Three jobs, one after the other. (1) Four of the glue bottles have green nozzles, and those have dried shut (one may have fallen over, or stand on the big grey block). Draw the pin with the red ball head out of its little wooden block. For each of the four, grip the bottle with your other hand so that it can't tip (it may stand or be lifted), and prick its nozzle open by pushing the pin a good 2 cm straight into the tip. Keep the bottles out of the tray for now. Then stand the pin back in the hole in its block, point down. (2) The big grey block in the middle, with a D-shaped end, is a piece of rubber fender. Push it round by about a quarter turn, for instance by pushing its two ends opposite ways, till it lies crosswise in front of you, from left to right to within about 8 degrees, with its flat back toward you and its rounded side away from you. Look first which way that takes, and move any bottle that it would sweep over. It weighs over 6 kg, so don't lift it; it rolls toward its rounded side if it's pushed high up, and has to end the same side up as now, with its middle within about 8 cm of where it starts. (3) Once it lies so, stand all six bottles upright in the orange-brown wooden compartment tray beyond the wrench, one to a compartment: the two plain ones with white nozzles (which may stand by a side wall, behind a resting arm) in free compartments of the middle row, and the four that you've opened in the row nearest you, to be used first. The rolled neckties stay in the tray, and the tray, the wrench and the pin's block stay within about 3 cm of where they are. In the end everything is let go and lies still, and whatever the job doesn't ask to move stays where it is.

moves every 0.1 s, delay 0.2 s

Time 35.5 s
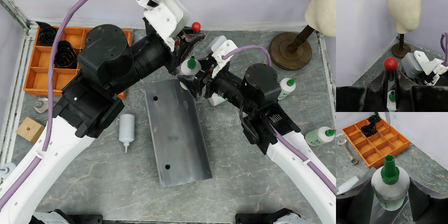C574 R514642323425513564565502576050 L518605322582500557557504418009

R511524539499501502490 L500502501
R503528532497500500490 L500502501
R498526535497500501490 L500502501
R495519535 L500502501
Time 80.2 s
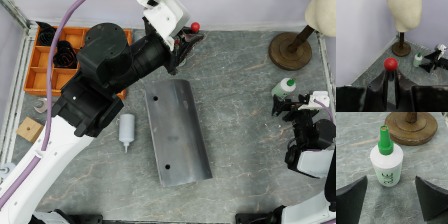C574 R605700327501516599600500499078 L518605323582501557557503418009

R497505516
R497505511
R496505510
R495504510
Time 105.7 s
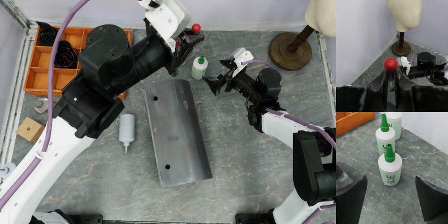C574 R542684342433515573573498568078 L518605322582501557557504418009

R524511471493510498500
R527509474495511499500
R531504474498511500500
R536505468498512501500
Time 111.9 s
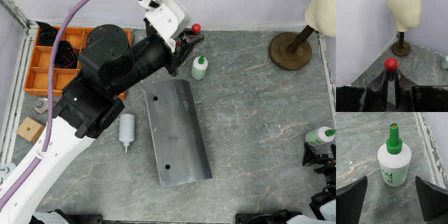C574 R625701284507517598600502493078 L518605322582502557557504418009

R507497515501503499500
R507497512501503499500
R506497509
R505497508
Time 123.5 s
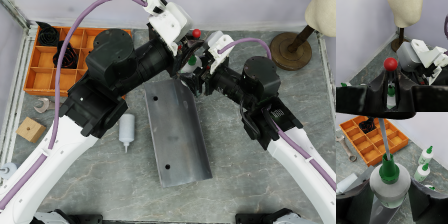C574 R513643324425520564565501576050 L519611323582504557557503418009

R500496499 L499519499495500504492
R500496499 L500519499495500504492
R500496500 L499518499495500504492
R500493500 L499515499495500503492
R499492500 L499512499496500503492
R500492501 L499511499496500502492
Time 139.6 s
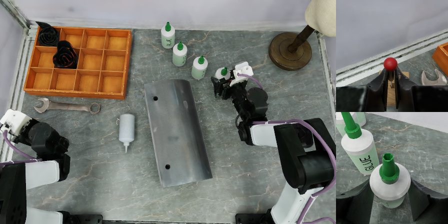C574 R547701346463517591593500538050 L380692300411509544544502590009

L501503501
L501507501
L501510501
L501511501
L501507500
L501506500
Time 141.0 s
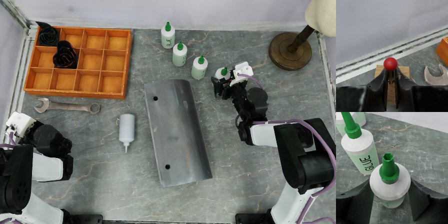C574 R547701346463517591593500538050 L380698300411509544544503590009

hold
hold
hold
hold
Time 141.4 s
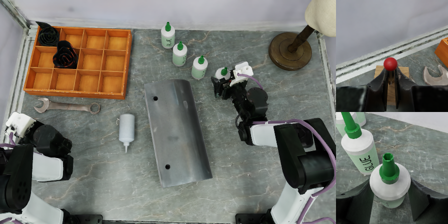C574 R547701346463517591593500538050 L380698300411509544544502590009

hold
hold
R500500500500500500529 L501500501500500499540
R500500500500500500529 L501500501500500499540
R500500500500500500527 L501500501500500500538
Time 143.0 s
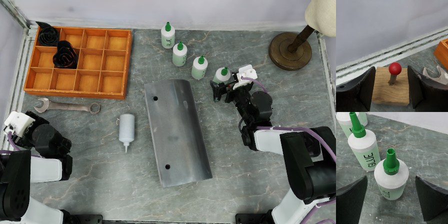C574 R550693340464514592593499537078 L380694300411508544544501590051

R502487471496498495500 L500490501
R500485464495497493500 L500486502
R500488473497497494500 L500486504
R493488475499496490460 L500484504
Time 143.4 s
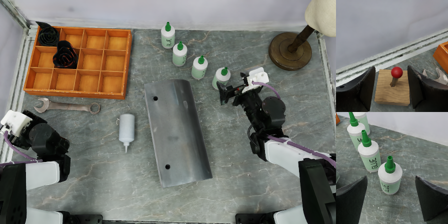C574 R553683334464512592593496537078 L380692299411510544544503590051

R485496474498494485460 L500484504
R482502472496494484460 L500483504
R480494470499493481460 L500479505
R482492471501494479465 L500479505
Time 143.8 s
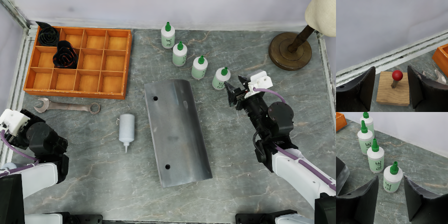C574 R550674329461510591590487541037 L380689299411510544544503590051

R487501475499496481484 L500482504
R483503474500496480500 L500481503
R481505473501497480500 L500481503
R480506474501497480500 L500482503
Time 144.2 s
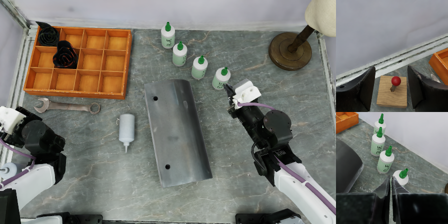C574 R542665320454511588583469546000 L380684299411509544544502590051

R479505471502497480500 L500481504
R482506470503498480500 L501482503
R481507469503498480500 L501482503499501500500
R481508467504498480500 L505484503499502499517
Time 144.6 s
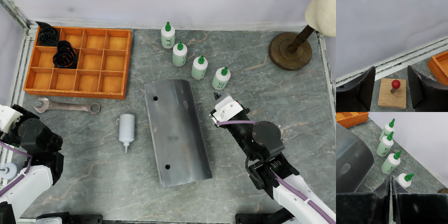C574 R532662311450513586573453550000 L380680299411509544544503590051

R483511466504499480500 L508487503498503499517
R483513465504500479500 L511491504497505499513
R493516475502502483500 L508494504498504499500
R496515475503502483500 L515503504496506499500
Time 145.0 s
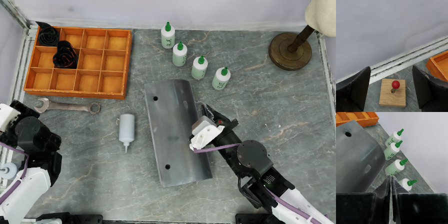C574 R523659301446513583563440550000 L381677299411510545546504589068

R497514473504502483500 L522511504495509498500
R493512465505500482500 L531519504493513498500
R493512471504500485500 L524517501494510498500
R498513472505501484500 L524522498492510497500
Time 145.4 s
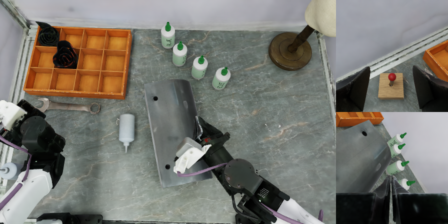C574 R517658290443514581551429548000 L388678300415514551552508585069

R501514470506502483500 L525524498491511496500
R498513461508500482500 L531529498490513496500
R500511470506500485500 L525525497491510497500
R505513473508502484500 L526521496490510496500
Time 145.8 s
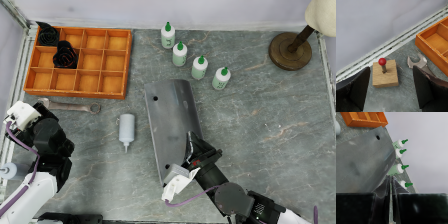C574 R513658281442515580542421545000 L394684300420519557560512579069

R507515471509502482500 L528519495489510494500
R506516466510501481500 L531518494488511493500
R504517461511499480500 L536512493487512491500
R509519464513500479500 L539507494486513490500
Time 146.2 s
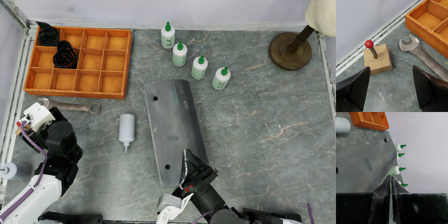C574 R509658267438514577528413539000 L404691298428529564569519570069

R511520472512501481500 L533503495488511491500
R511525472513500479500 L535501492486511490500
R511528473515500477500 L538501487483511489500
R509526479512501481500 L531499489486509491500
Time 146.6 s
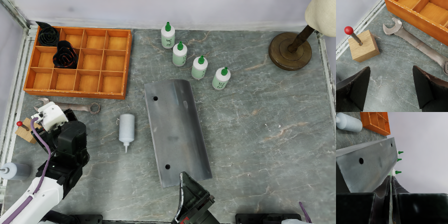C574 R509660256435514575516406532000 L413692298438540568578519560069

R509532481514500479500 L533496488485509490500
R511535485514500479500 L533497484482509490500
R510530488512500483500 L528497487485508491500
R509536490511499482500 L531497488485509491500
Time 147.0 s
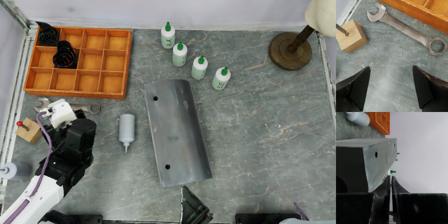C574 R509667248435517574496402519000 L424690295450555567586519547069

R510538495511500483500 L531504485483509491500
R510537496510500484500 L529504486484508492500
R512542497510499482500 L535503489484510491500
R514542499510499482500 L536504489483510491500
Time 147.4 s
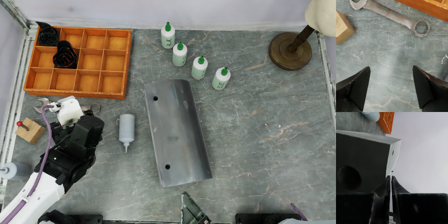C574 R510678244435522572477403509000 L434689293462567564592517537069

R514537501509499485500 L532504491485509492500
R516538506510501484500 L537508492484511491500
R517535511509504485500 L540511491483512490500
R514527511507504489500 L534510493485510491500
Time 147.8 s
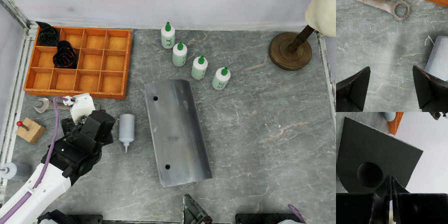C574 R512688243436527572463407502000 L442689292472576558595514527069

R512519514506507493500 L534511495486510491500
R510510516504508498500 L531511496488509492500
R508507516503509500500 L531511497489510493500
R508505515503509499500 L529509498490509494500
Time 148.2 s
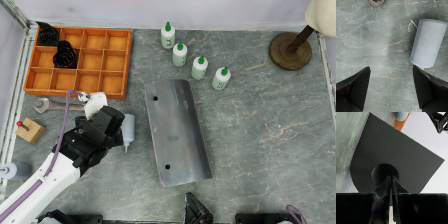C574 R514697245440530574453412498000 L452693291483585550598510517069

R507503510503507499500 L524506498492508494500
R506501507503505499500 L520503500493507495500
R505500504503504499500 L517503499494507496500
R505499504503504499500 L516502500495507497500
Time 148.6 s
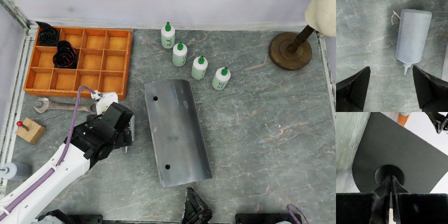C574 R515698248444530577453412500000 L459697290491590543599505510069

R506500504503504499500 L515502499495507497500
R506500504503504499500 L515502500495507497500
R505500504502503499500 L514501501496506497500
R503499503 L512501501496506498500
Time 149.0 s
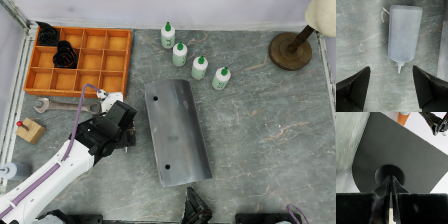C574 R515698248445529578452412499000 L463698290495592539600502506069

R502499502 L509500500497505498500
L507498501498504499500
L506497501499503499500
L505497501499503499500
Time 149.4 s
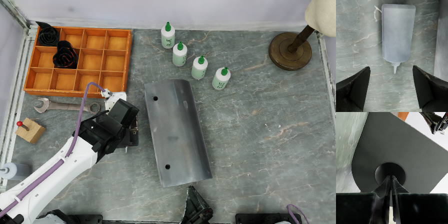C574 R516698249447528580452412499000 L464699290497593537600501504069

L505497501499503499500
L503498500
hold
hold
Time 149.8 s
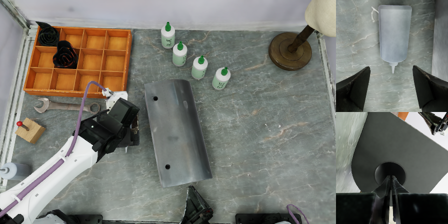C574 R516698249447528580452412499000 L465699290499593537600500502069

hold
hold
hold
hold
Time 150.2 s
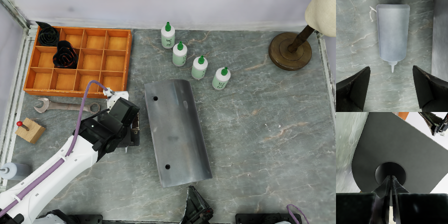C574 R516698249447529580452412499000 L465699290500593536600500501069

hold
hold
hold
hold
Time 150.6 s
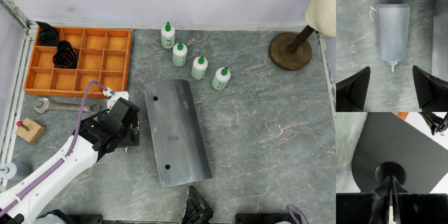C574 R516698249447528580452412499000 L465699290500593536600500501069

L502506503
L503512506500501500500
L504517508
L504519510
L504519512
L502520511
L500517508
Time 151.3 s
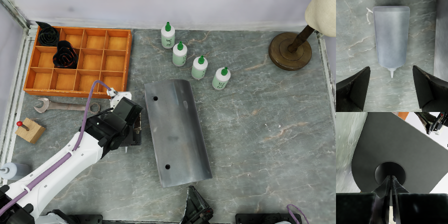C574 R516698249447528580452412499000 L466703291499594534600501500069

L497518506
L496516506
L495517506
L495516504
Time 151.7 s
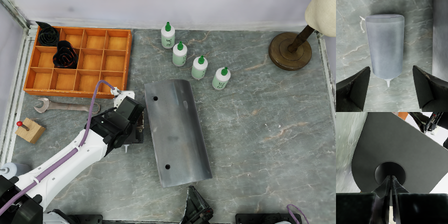C574 R516698249447528580452412499000 L468706293500594535600501499069

L495515503
L494514504
L494515504
L494514504
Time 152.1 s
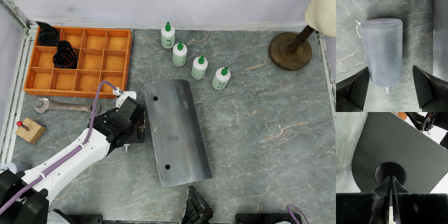C574 R516698249447529580452412500000 L469709294500593535600501498069

L494512502
L494509501
L493507501
L493507500
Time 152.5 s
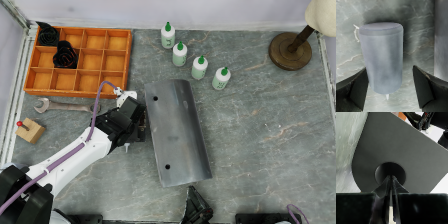C574 R516698249447529579452412500000 L469711295500593536600500498069

L493507500
L494506499
L497503500
hold
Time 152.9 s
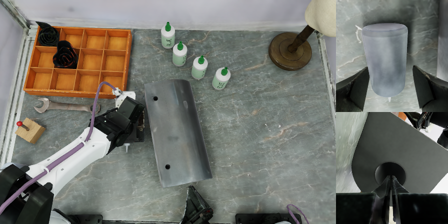C574 R516698249447529579452412500000 L467713295500594535600500499069

hold
hold
hold
hold
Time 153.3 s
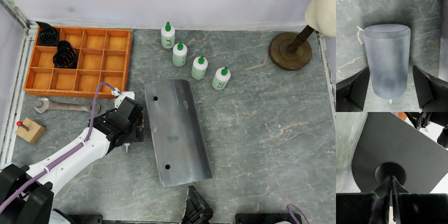C574 R516698249447529579452412500000 L467713295500593536600500499069

L499500499500500501460
L499500499500500501460
L499500499500500501460
L499500499500500501460
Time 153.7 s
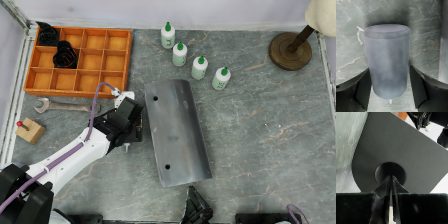C574 R516698249447529579452412500000 L467713296500593536600500499054

L499500499500500501460
L499500499500500500460
L502483505502500499490
L505466510505500497490
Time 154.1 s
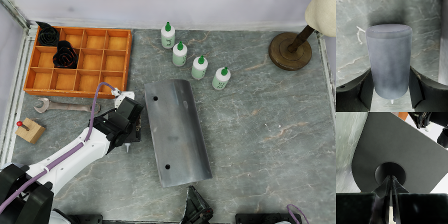C574 R516698249447529579452412500000 L467713296500593536600500499050

L499448507505496497490
L493430507506493496490
L480439503507485496490
L467460498505478496490
L469482493502480498490
